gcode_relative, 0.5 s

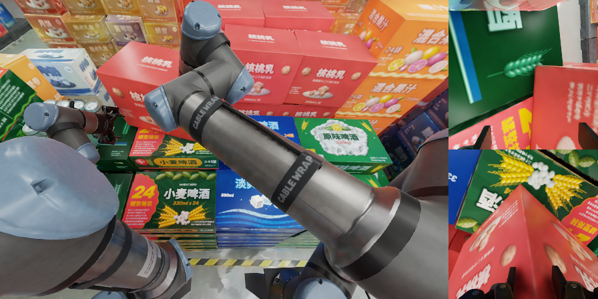R 599 92 1252, 37 25 -90, -45 89 6, 41. L 610 401 1087, 59 -13 -80, 78 -17 60, 87. Camera 90 -10 1671, 56 -4 -83, -4 -100 2

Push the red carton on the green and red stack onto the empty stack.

T1 G91 G1 X13.9 Y-15.7 Z0.2 A-0.2 B0.0 C2.9 S0.5
T2 G91 G1 X0.2 Y-16.8 Z0.5 A0.5 B0.1 C1.9 S87.6
